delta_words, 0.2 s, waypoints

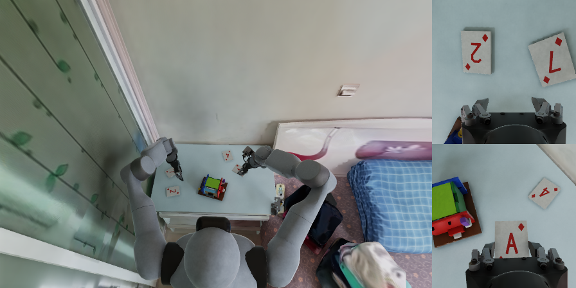R 130 1280 676, -33 92 22, 56 1 83, 59. L -244 1352 674, 22 96 -15, -24 20 95, 76. Camera 1396, -1 83 56, 100 2 0

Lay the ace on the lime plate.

R left 40 near 10 ccw 4 close 14 L left 20 away 10 tipaway 2 ccw 5 tipleft 3 close 1
